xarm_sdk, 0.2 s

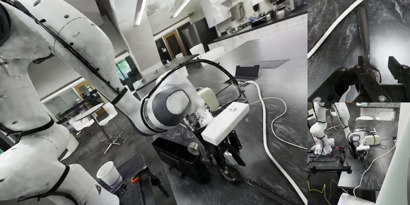R 473 -175 82, 8 -33 -94, -98 -20 -1, 47. Camera 326 -429 473, 13 94 -30, 84 -27 -48
arm.set_servo_cartesian([473.3, -174.6, 81.8, -179.4, -19.6, -78.4])
arm.set_gripper_position(452)

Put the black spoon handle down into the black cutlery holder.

arm.set_servo_cartesian([483.1, -183.4, 65.9, -179.7, -20.1, -74.5])
arm.set_gripper_position(451)
